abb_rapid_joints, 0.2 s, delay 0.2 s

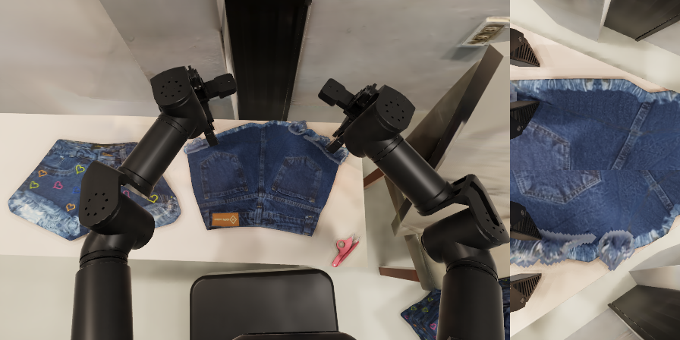R joints -56 -32 56 -81 11 77 80, 530 -218 22, -2 18 -98, 80 -58 -13, 43. L joints -73 14 -74 -46 -9 47 -84, 566 143 19, -11 -10 -99, -95 -29 14, 43. Camera 215 27 913, 26 -1 -97, -4 -100 0
T_ROB_R: MoveAbsJ [-56.4,-32.4,56.2,-80.8,11.2,76.5,80.2], vmax, fine, tool0;
T_ROB_R: g_MoveTo 42.5;
T_ROB_L: MoveAbsJ [-72.9,14.4,-73.6,-45.7,-8.6,47.5,-83.7], vmax, fine, tool0;
T_ROB_L: g_MoveTo 43.1;

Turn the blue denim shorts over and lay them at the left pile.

T_ROB_R: MoveAbsJ [-56.4,-32.0,56.1,-79.8,11.2,76.0,80.2], vmax, fine, tool0;
T_ROB_R: g_MoveTo 41.9;
T_ROB_L: MoveAbsJ [-74.1,14.6,-76.5,-45.3,-3.8,47.3,-81.8], vmax, fine, tool0;
T_ROB_L: g_MoveTo 42.2;
